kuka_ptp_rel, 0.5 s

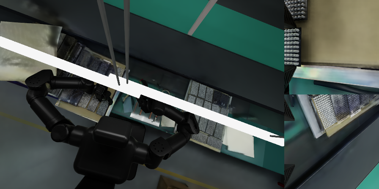R joints -50 -49 49 -140 -100 67 -58, 421 -54 204, 66 34 -67, 68 -64 34, 76. L joints 92 120 71 -126 169 29 78, 238 162 60, -27 3 -96, -13 -99 0, 68. Camera 131 -57 1177, 22 -5 -97, 24 -96 11

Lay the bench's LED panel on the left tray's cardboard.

R: GRIP(76.1)
L: PTP_REL {A1 0.15, A2 -0.83, A3 -1.24, A4 1.23, A5 -1.84, A6 1.79, A7 -1.48}
L: GRIP(54.5)
